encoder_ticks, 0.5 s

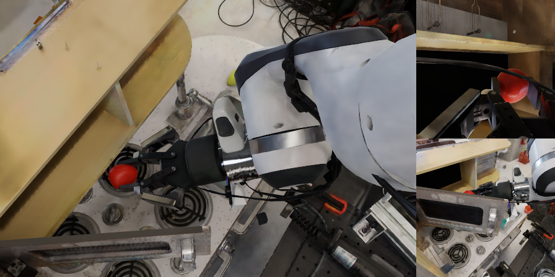R joints 13 23 -19 -137 129 116 -158, 605 87 301, 72 61 -31, -65 76 0, 37. Camera 363 206 970, 23 -34 -91, -82 -57 0
2202,2306,1832,487,3518,3369,253,37

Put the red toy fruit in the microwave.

2215,2351,1858,552,3555,3394,261,0
